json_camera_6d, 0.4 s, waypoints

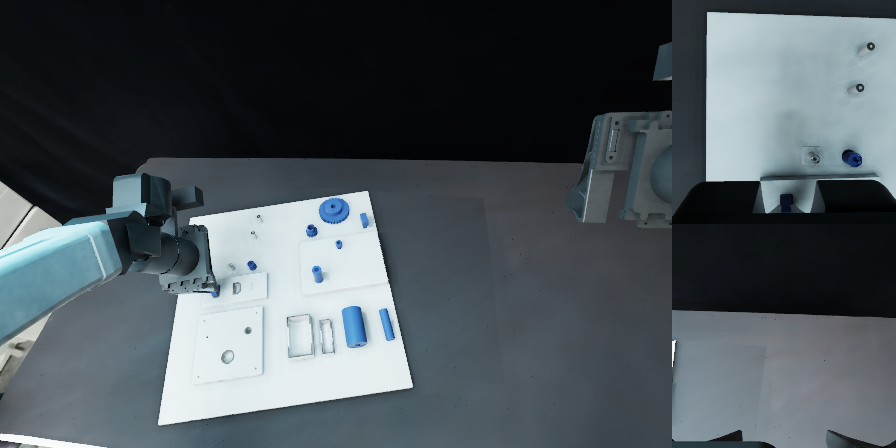R 309 -22 380, 12 -23 96, 99 1 -12, 73. L -219 113 588, 10 22 97, 98 -19 -6, 7. Camera 561, -9 -56 -82
{"right": {"position": [0.309, -0.022, 0.380], "rotation": [-0.016, -0.972, -0.235, 0.992, 0.014, -0.124], "gripper": 0.073}, "left": {"position": [-0.219, 0.113, 0.588], "rotation": [-0.172, -0.958, 0.230, 0.980, -0.190, -0.059], "gripper": 0.007}}

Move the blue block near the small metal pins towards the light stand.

{"right": {"position": [0.309, -0.022, 0.380], "rotation": [-0.015, -0.972, -0.233, 0.992, 0.014, -0.124], "gripper": 0.073}, "left": {"position": [-0.220, 0.118, 0.594], "rotation": [-0.149, -0.975, 0.165, 0.988, -0.152, -0.009], "gripper": 0.000}}
